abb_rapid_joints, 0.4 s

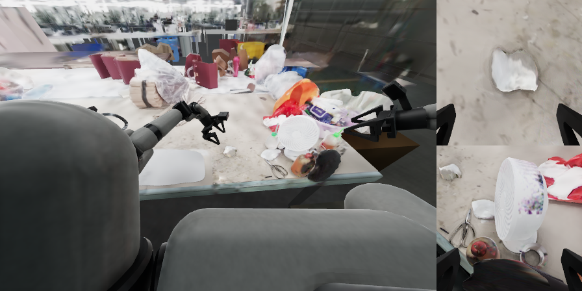R joints 28 63 74 -127 39 53 -80, 429 -393 261, 58 54 -61, 68 -74 0, 89. L joints -40 28 -34 -78 -3 2 -84, 561 52 87, -19 -60 -78, -95 31 -1, 89. Torso joints 568. Base. Camera 63 61 532, 70 1 -71, 1 -100 0
T_ROB_R: MoveAbsJ [27.9,62.8,74.0,-127.2,38.6,53.0,-80.3], vmax, fine, tool0;
T_ROB_R: g_MoveTo 89.3;
T_ROB_L: MoveAbsJ [-39.8,27.7,-34.0,-78.3,-3.4,2.3,-84.3], vmax, fine, tool0;
T_ROB_L: g_MoveTo 88.5;
Set_torso [567.8];
Set_base [0.0,0.0,0.0];

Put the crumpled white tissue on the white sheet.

T_ROB_R: g_MoveTo 89.1;
T_ROB_L: MoveAbsJ [-39.8,27.0,-34.2,-77.8,-3.6,2.1,-84.4], vmax, fine, tool0;
T_ROB_L: g_MoveTo 90.0;
